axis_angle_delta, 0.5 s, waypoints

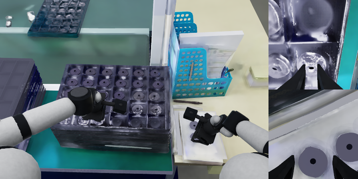R 468 -228 53, 17 38 -91, 91 -41 1, 50. L 463 144 164, 10 -3 -99, -99 3 -10, 15. Camera -46 -13 949, 63 3 -77, 4 -100 -1

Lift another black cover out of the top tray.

right position: -0.2 0.0 3.4; rotation: 0.98 -0.19 0.02 8.0
left position: -0.4 -0.3 2.7; rotation: -0.96 0.26 -0.13 7.6; gripper: 0.9
